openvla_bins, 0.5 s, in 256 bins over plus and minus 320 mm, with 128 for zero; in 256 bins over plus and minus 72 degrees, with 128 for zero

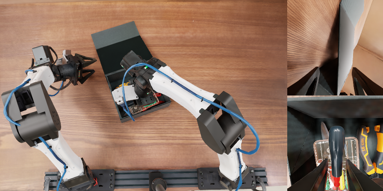R -26 17 908, -24 38 89, -34 -89 29, 28. L -199 -116 948, 75 -27 61, 24 -74 -62, 51. Camera 935, 1 -29 -96

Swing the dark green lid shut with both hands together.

128 128 128 128 128 128 70 128 128 128 128 128 128 134
